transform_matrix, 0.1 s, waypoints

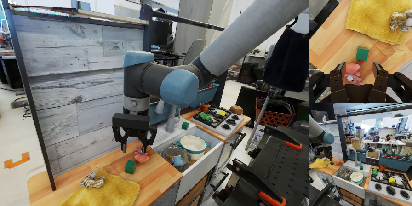R 651 238 88, 1 0 -100, 68 73 1, 51. Camera 327 458 429, 68 -61 -40, -64 -77 9
matrix: -0.731 0.682 0.011 0.651 0.682 0.731 0.005 0.238 -0.005 0.011 -1.000 0.088; gripper: 0.051

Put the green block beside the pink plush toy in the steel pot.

matrix: -0.686 0.727 0.001 0.648 0.727 0.686 -0.001 0.250 -0.002 0.001 -1.000 0.087
